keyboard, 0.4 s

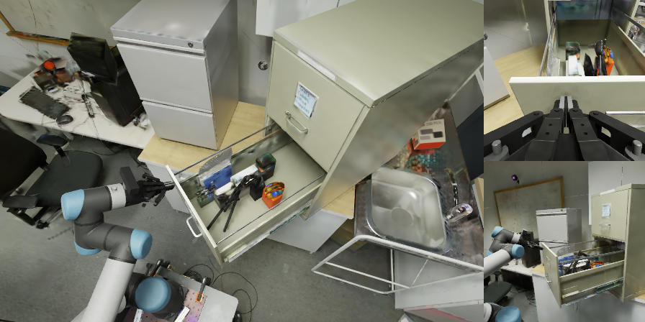R -259 745 410, 72 50 48, 55 0 -83, 1. Camera 1150, 0 82 57, 100 0 0

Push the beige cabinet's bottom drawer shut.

> d19 w13 x1
